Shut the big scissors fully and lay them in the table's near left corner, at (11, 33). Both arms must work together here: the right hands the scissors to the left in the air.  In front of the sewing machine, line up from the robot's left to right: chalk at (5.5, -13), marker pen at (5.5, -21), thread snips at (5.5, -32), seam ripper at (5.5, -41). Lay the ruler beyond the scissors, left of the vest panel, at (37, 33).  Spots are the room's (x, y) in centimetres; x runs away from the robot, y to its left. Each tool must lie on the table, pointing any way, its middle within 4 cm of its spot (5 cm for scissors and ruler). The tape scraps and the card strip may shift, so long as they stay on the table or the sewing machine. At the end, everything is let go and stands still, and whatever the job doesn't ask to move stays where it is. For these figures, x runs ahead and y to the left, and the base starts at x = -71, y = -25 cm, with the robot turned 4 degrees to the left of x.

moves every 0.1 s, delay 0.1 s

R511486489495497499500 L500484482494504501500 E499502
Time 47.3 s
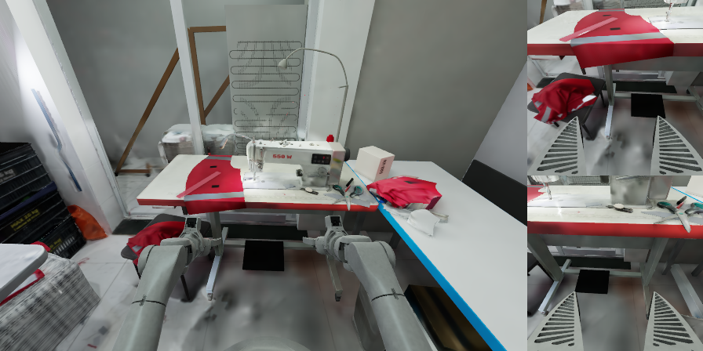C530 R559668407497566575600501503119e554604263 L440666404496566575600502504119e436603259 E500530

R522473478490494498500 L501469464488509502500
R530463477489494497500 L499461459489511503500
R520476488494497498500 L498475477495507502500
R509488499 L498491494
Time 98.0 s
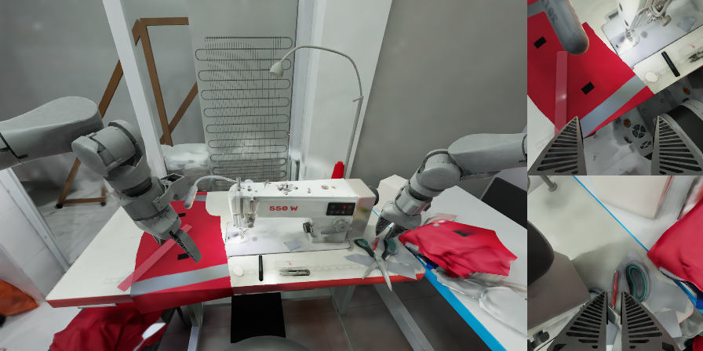C530 R607641389500595531585516450022e625522291 L443619351509598518590500457119e384520283 E500530

R500504497
R499503497
R499502499
hold
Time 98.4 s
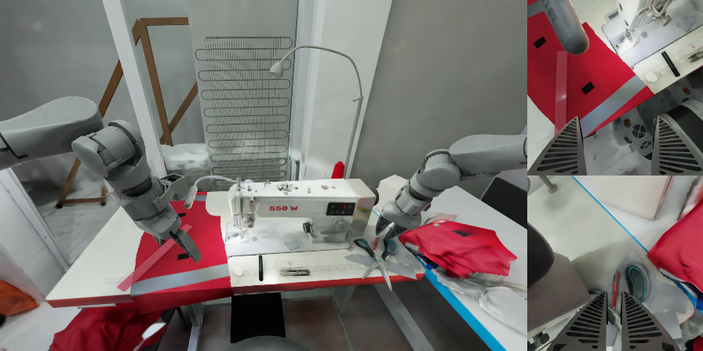C530 R607642389500595530585516450022e625523291 L443619351509598518590500457119e384520283 E500530

hold
hold
hold
R501510503
R501519505
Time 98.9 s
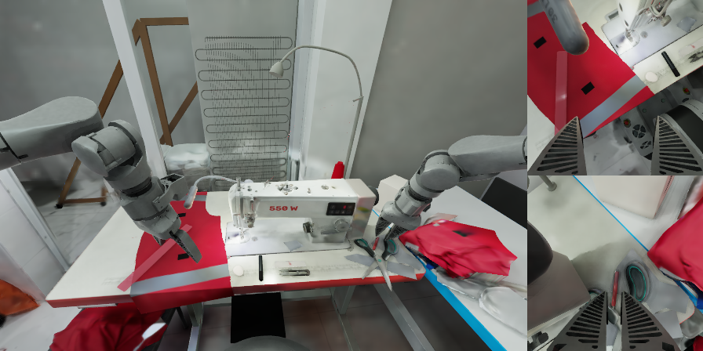C530 R607643389500595530585516450022e625524292 L443619351509598518590500457119e384520283 E500530

R501523504
R500521504
R500517504
R500513504
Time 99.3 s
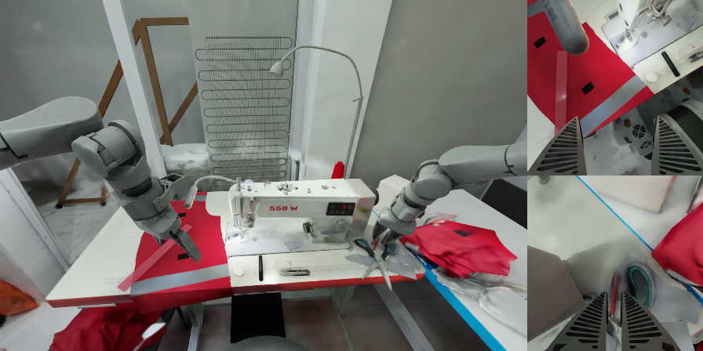C530 R607651391500595530585516450022e623527295 L443619351509598518590500457119e384520283 E500530

R500509503e499510501
R500507502e500510499
R503508496
R502505497
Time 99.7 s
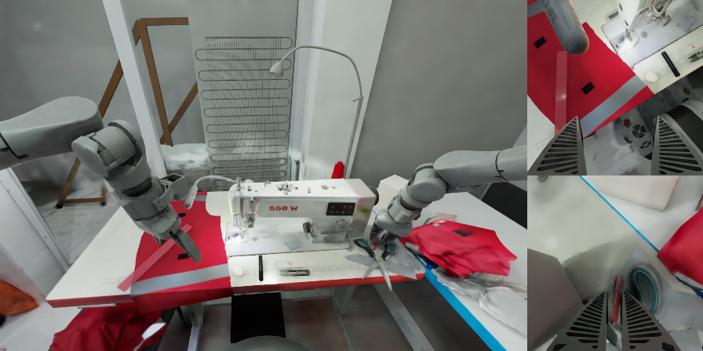C530 R607654392500595530585516450022e622530296 L443619351509598518590500457119e384520282 E500530

R501502500500501500492
R500501500500500500492
R500500501501500500488
R500500501501500500493
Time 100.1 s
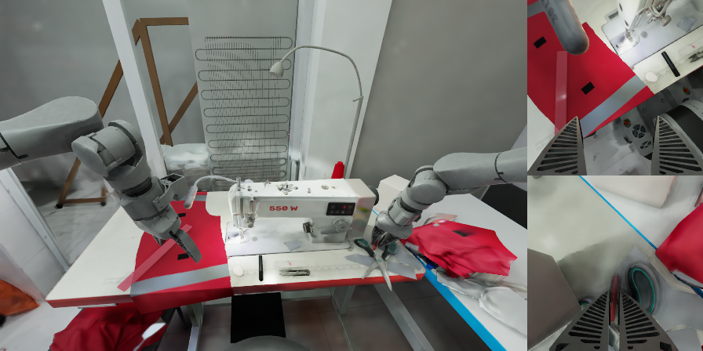C530 R608655392500595530585516449008e622530296 L443619351509598518590500457119e384520282 E500530

hold
hold
hold
R504500505
R509499510
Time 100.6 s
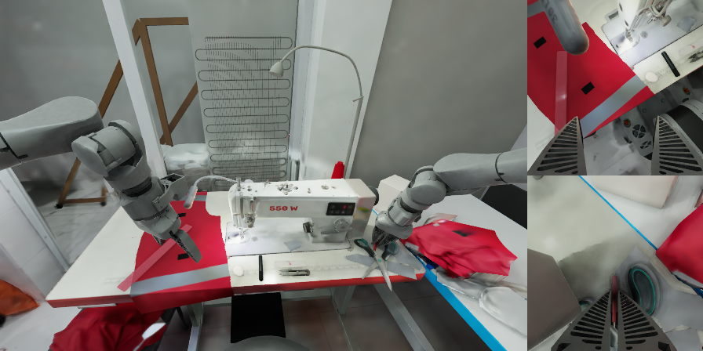C530 R609654394500595531585516450008e621530297 L443619351509598518590500457119e384520282 E500530

R510500511
R509501510
R506498507
R503494504
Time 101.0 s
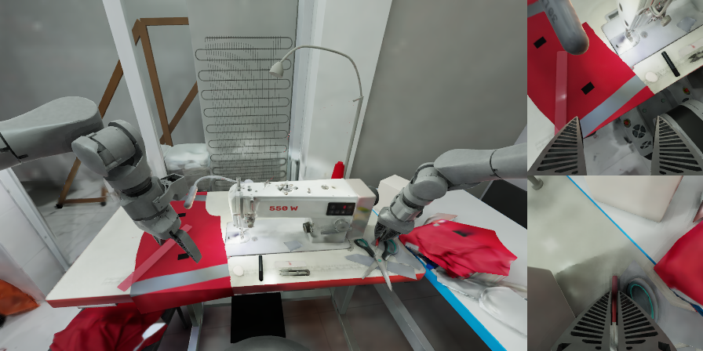C530 R612654397500595531585516450008e620531298 L443619351509598518590500457119e384520282 E500530

R501487497e505500493
R501480492e510496486
R503477486
R503473486
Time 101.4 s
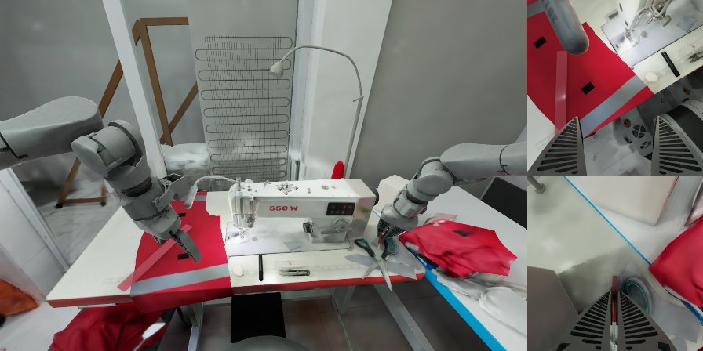C530 R613648394500595530585516450008e622530296 L443619351509598518590500457119e384520283 E500530

R502482493
R500492500
R500498499
hold
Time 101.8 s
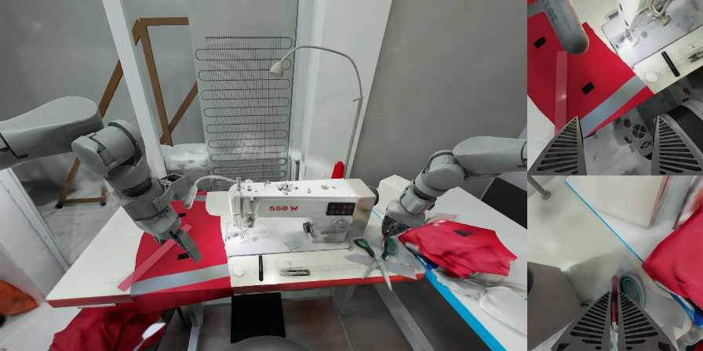C530 R613644392500595531585517449008e625528292 L443619351509598518590500457119e384520283 E500530

hold
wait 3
R488500493
R476500486499499500500
R470499484500498500500
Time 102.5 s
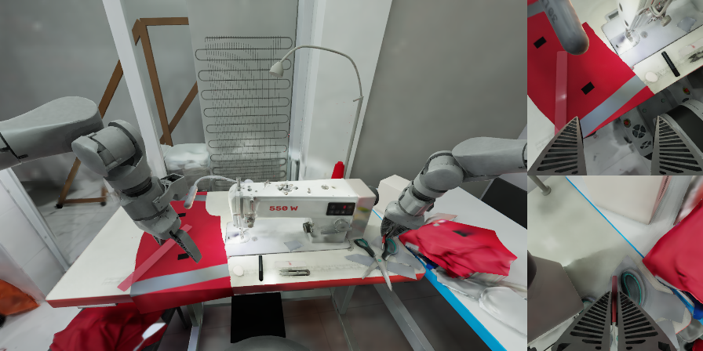C530 R609644389500596530585515450008e626528290 L443619351509598518590500457119e384520283 E500530

R469499485
R470499485501498500500
R471498485
R470498485501499501500
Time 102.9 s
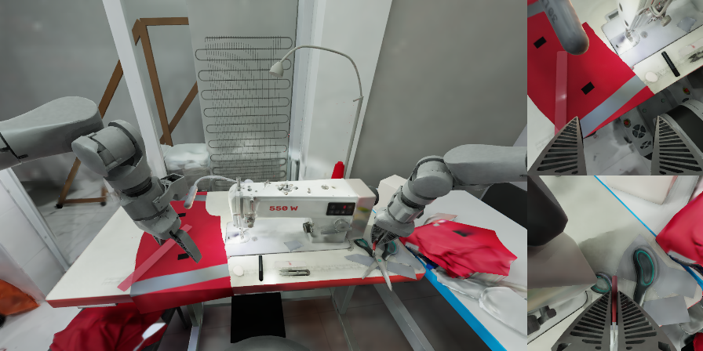C530 R597644381500595530587515453008e628527286 L443619351509598518590500457119e384520282 E500530

R469499487501498501500
R468500488e499492504
R468500490500498500500e497490509
R465494497
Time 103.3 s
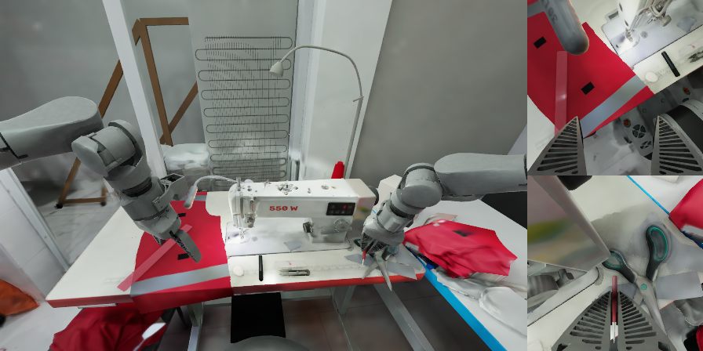C530 R584645375498595530588515455008e628526286 L443619351509598518590500457119e384520282 E500530

R465497496501498500500
R464500497
R464503495499498500500
R463503497
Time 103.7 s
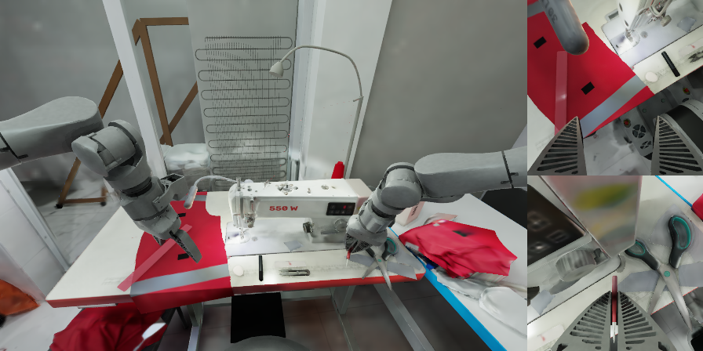C530 R570643374498595531589516458008e625524292 L443619351509598518590500457119e384520282 E500530

R464503498499498500500
R464505498
R464506497499498500500
R473518497
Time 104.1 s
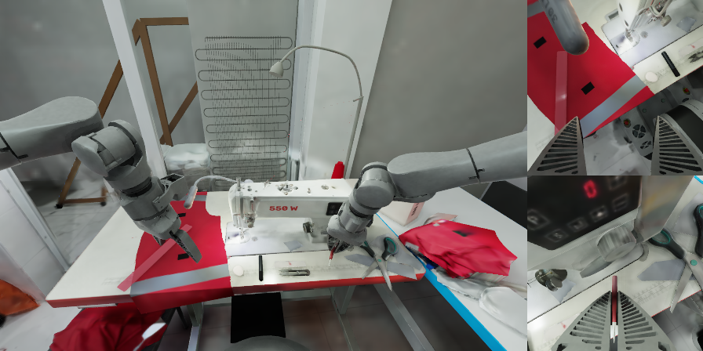C530 R556644373497595530590516460008e619525300 L443619351509598518590500457119e384520282 E500530

R482529497
R492526497
R497518498
R499511500
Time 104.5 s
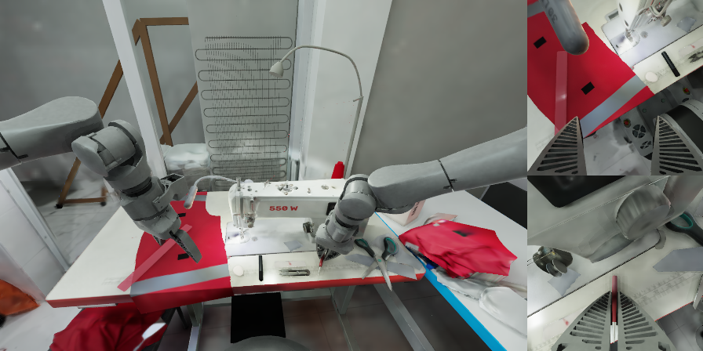C530 R551653372497596529591515461008e615528305 L443619351509598518590500457119e384520282 E500530

R499507500
R499504501501500500516
R500502501501500500516
R500502499500500501511
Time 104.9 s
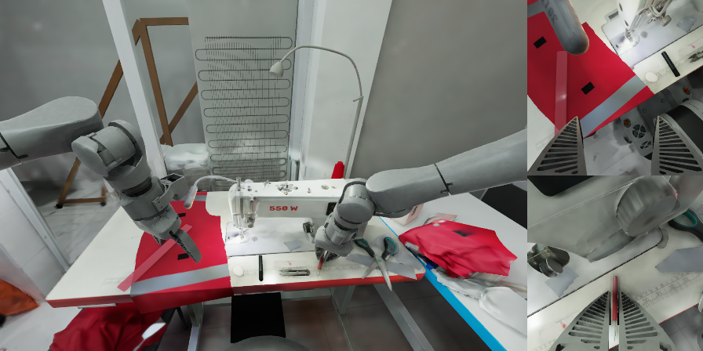C530 R551653373497595530591515461021e615528305 L443619351509598518590500457119e384520282 E500530

R500502499
R500502499
hold
hold
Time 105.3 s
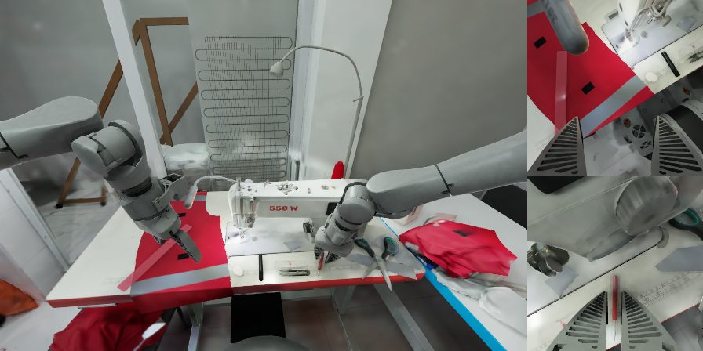C530 R551654372496595530591516461022e616528304 L443619351509598518590500457119e384520282 E500530

R500477495500500500540
R501453489500500500540
R499462496501500500540
R499484502501500500540
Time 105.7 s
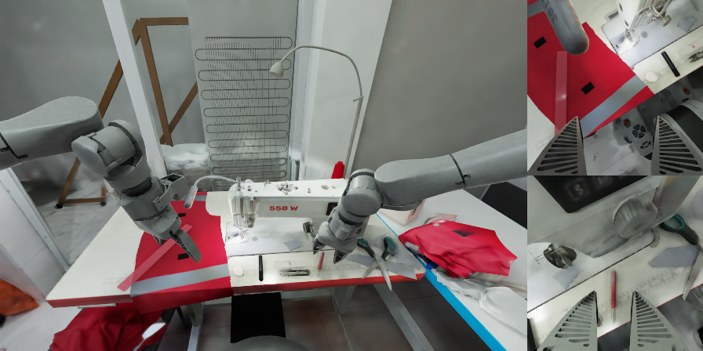C530 R552643370497595530591515461070e618525302 L443619351509598518590500457119e384520282 E500530

R499496501500500500531
R499498501500500500514
R499498501
R500497501
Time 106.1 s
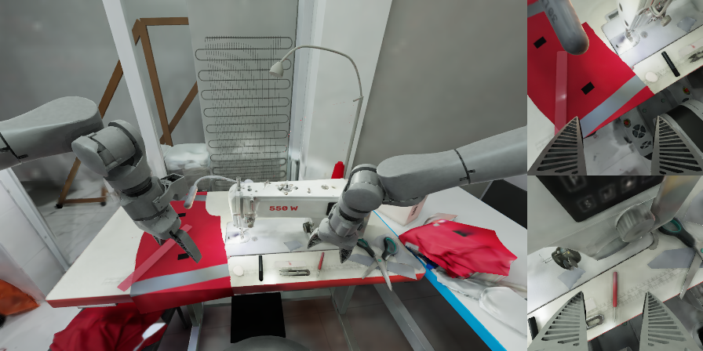C530 R552643369497595530591515461099e618523301 L443619351509598518590500457119e384520282 E500530

R500497501
hold
hold
hold
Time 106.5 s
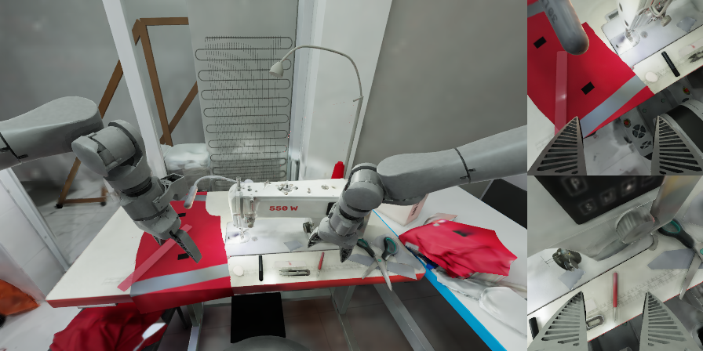C530 R552642370497595530591515461099e619523301 L443619351509598518590500457119e384520282 E500530

R512500501499499500506
R526501502498498499506
R534501504498498498500
R533499505499498498500
R533499505499498498500
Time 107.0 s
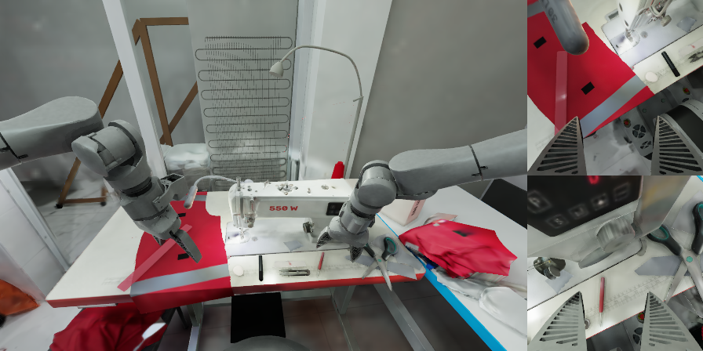C530 R563643370498596527592512464104e622523297 L443619351509598518590500457119e384520282 E500530

R534500504498499498500
R534500504498499498500
R534500504499498498500e503492495
R533500504499498498500e502492496
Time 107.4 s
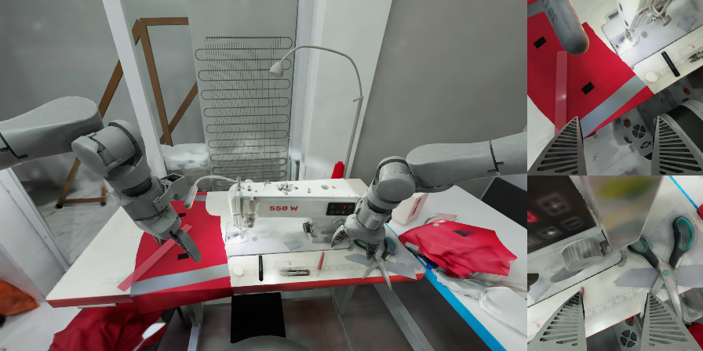C530 R576644371500597523593509465104e624521294 L443619351509598518590500457119e384520282 E500530

R533497508499498497500
R533499505498498497500
R534501503498498498500
R531501503499498498500
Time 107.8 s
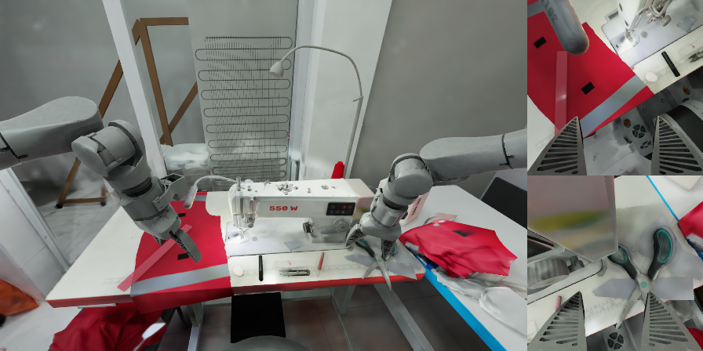C530 R589643374502598521595505468104e624520292 L443619351509598518590500457119e384520282 E500530

R527501502499498498500
R522501501
R514501501499500499500
R511501500
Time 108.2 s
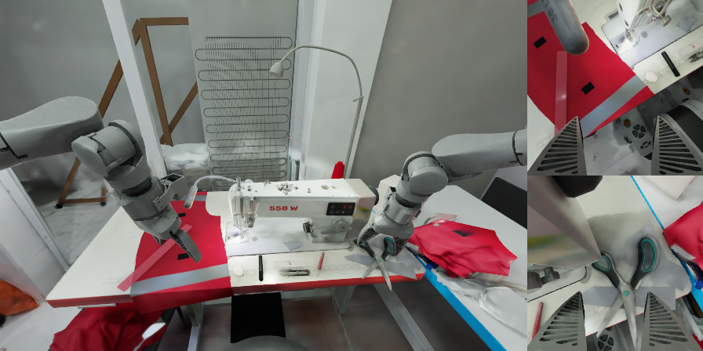C530 R597643374504598520595503470104e625520292 L443619351509598518590500457119e384520282 E500530

R511501500499499499500
R511502500
R510502499
R509503499499499499500
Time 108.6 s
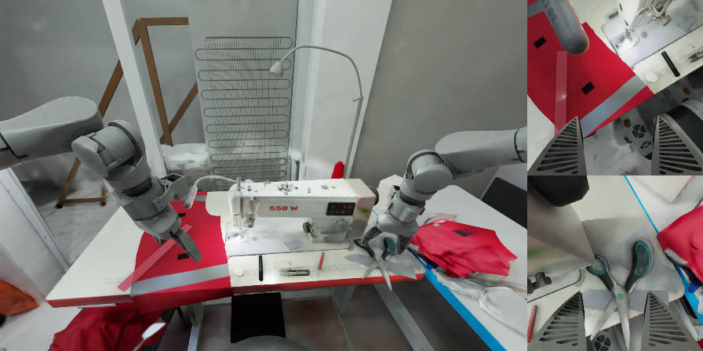C530 R600643375504598520596502471104e625519292 L443619351509598518590500457119e384520282 E500530

R509502499
R508502499
R507503498
R508503498499500499500
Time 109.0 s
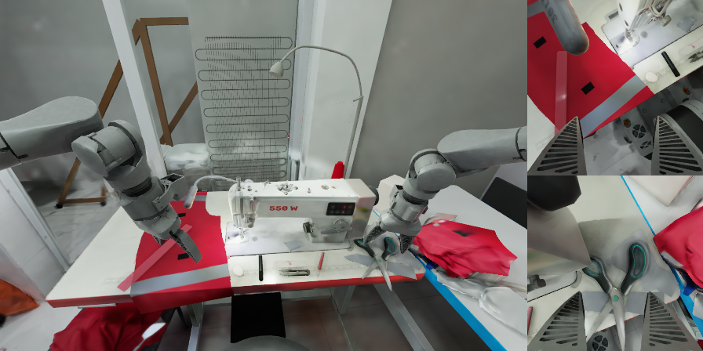C530 R602642376504598519596502471104e625519292 L443619351509598518590500457119e384520282 E500530

R506503498
R503503498
R501504497
R502504497
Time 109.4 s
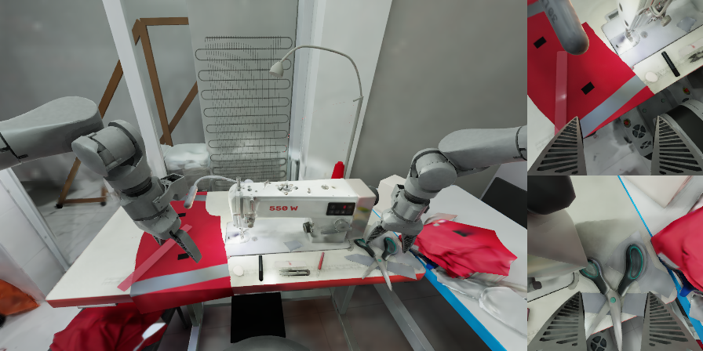C530 R604642376505598519596501471104e625519292 L443619351509598518590500457119e384520282 E500530

R501503498
R501501499
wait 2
R501510502
R501520504
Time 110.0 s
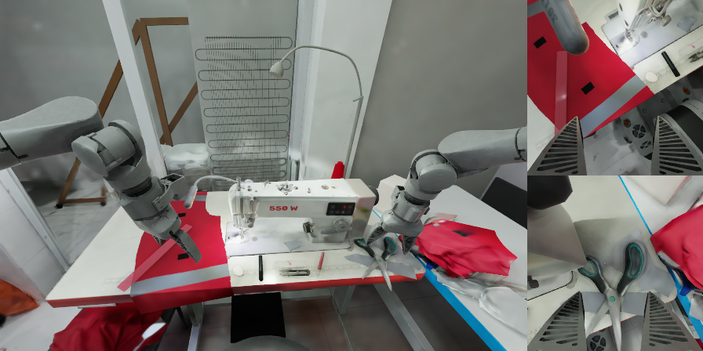C530 R604645375505598518596501471104e624520293 L443619351509598518590500457119e384520282 E500530

R501522505
R501520505500501499500
R500516505
R498513504
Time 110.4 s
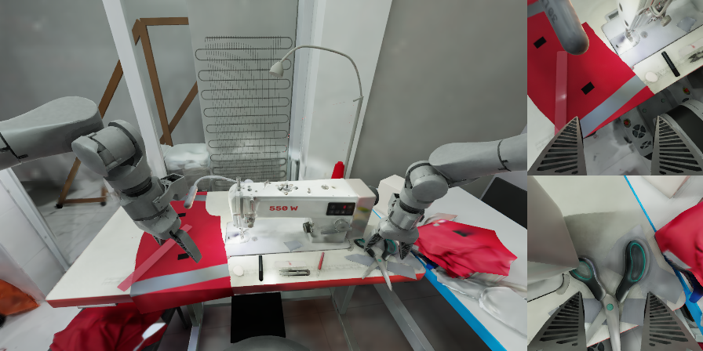C530 R605653377506598518596499471104e622523296 L443619351509598518590500457119e384520282 E500530

R498509503
R499506503
R499503504
R499501504
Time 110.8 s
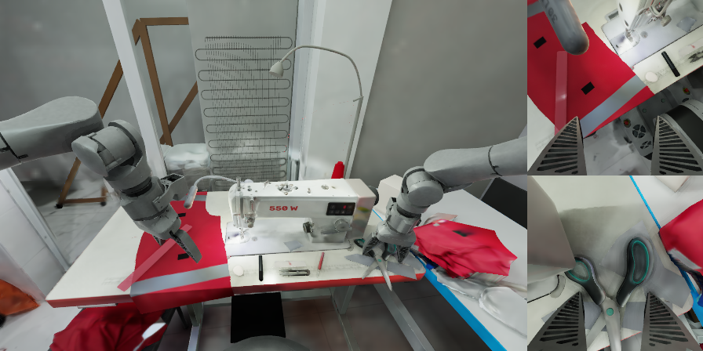C530 R605656377506598518596499471104e621525298 L443619351509598518590500457119e384520282 E500530

R498499505501500500475
R498498506501500501475
R500498507501500500465
R500499506500500500478
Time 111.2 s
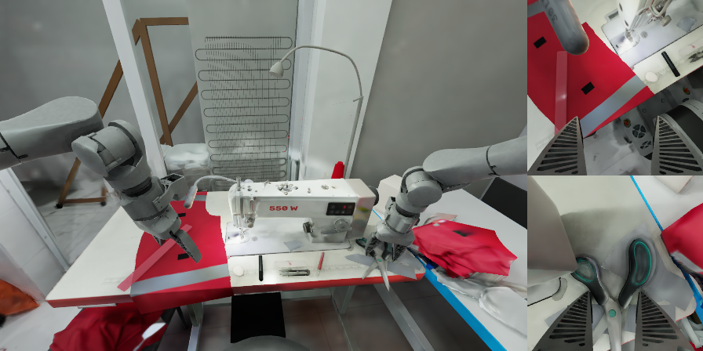C530 R604656379505598519596500471065e621525299 L443619351509598518590500457119e384520282 E500530

R500500505500500500465
R500500505500500500477
R501500503500501500489
R501500502500501500489
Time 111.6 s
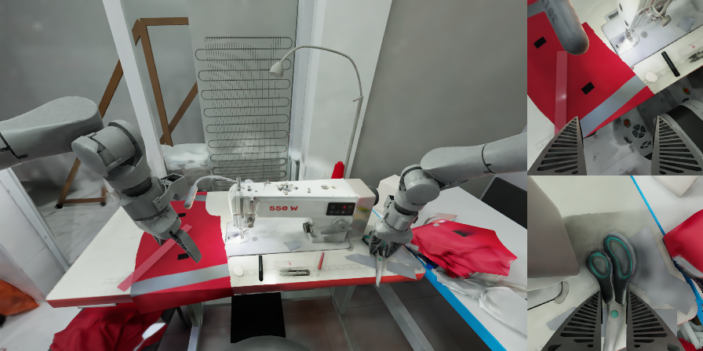C530 R604656380505598518596500471041e620525299 L443619351509598518590500457119e384520282 E500530

R503495500501500500489
R505491498
R504482494
R501476491
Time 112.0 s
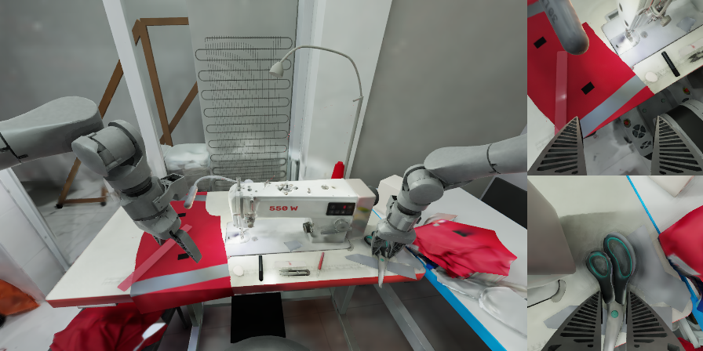C530 R606653378506598518596500471041e622524297 L443619351509598518590500457119e384520282 E500530

R499472488
R499471486
R498480494
R498490502
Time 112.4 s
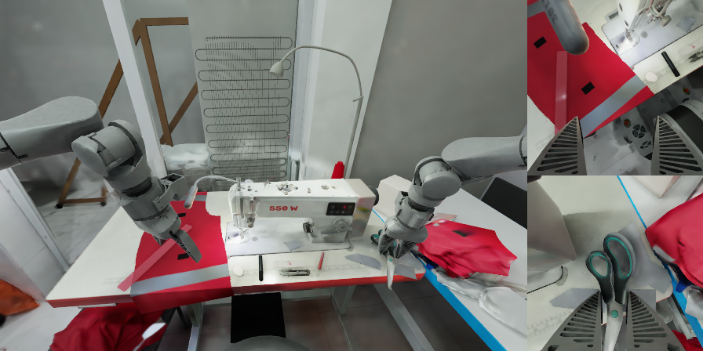C530 R606645372505598518596500471041e626521290 L443619351509598518590500457119e384520283 E500530

R499496503
R499497502
R499497502
R499497502
R499498501
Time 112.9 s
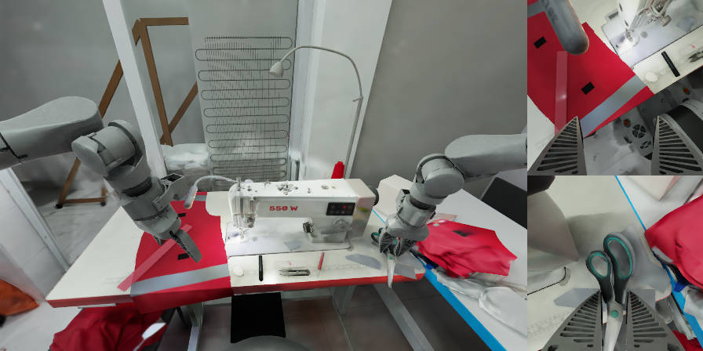C530 R606644372505598519596500471041e626520290 L443619351509598518590500457119e384520283 E500530

hold
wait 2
L503500501e500500500
L513500504501500498500e502501505
L528499508501500496500e506502511
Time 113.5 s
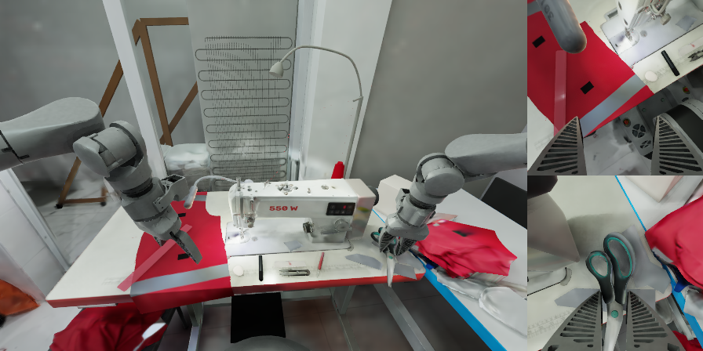C530 R606644373505598519596500471041e626520289 L447619352511598519590498457119e386520285 E500530

L542500509501500495500e510503519
L555499511502501494500e515502525
L567498511502501493500e520501530
L576496509502502493500e525499534
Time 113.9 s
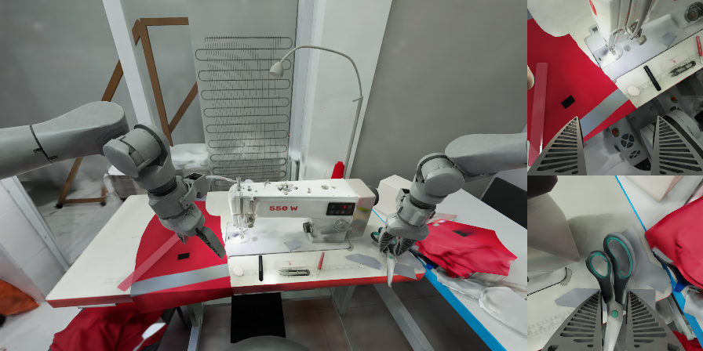C530 R606644373505598519596500471041e626520289 L465620356518596520590492457119e391521293 E500530

L583494507503502493500e531497536
L588494503503502493500e536495537
L590494497503502493500e542493536
L589494492504503494500e547490534
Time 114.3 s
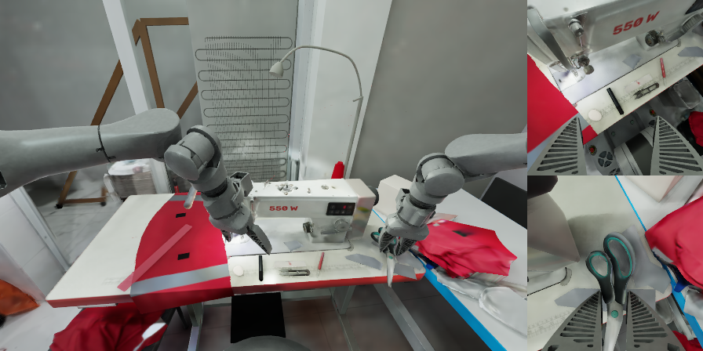C530 R606644373505598519596500471041e626520289 L499619357527594522588485455119e404520307 E500530

L587495488504503495500e552487531
L583497483505503496500e557485527
L577500480506503496500e560483522
L570502477507503497500e561482516
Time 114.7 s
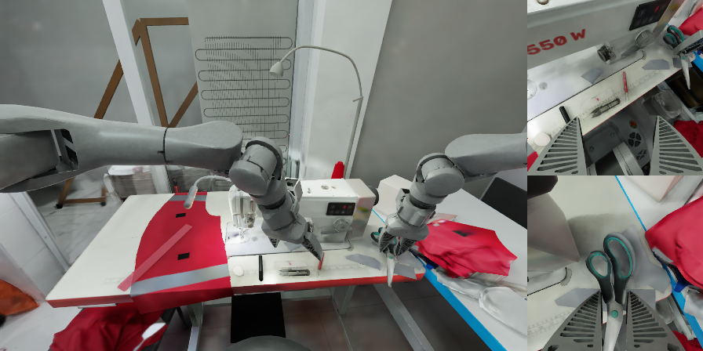C530 R606644373505598519596500471041e626520289 L535621350534590527586483452119e428514319 E500530

L562504476507503498500e563481510
L554506476508503499500e564482504
L545507480509502499500e562483498
L537508482510502499500e559484493
